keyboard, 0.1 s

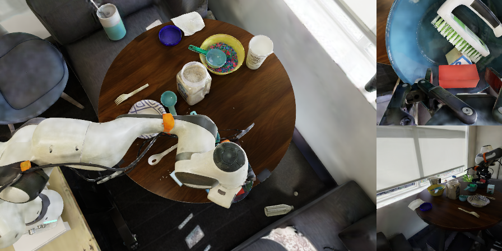R 151 912 64, 17 98 -11, 93 -13 34, 85. Camera 968, 0 96 29, 100 0 0

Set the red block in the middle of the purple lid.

> d1 x40
